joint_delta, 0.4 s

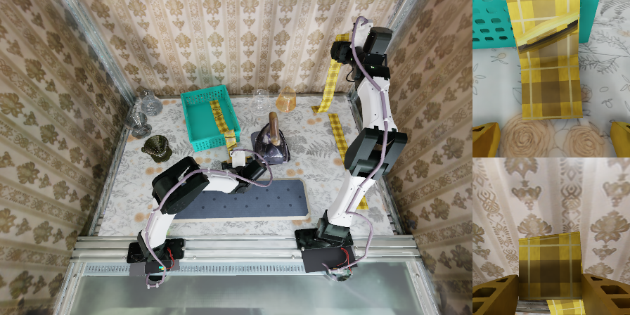R joints -18 115 116 -16 -17 0, 592 -421 359, 97 2 -24, 1 -100 -6, 44. L joints -62 123 66 1 -53 -49, 342 -8 12, 85 12 -52, 14 -99 0, 76. Camera -124 1 852, 50 -1 -87, -7 -100 -3

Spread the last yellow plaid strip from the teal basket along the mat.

R484360311569512479456 L501502504489509495500
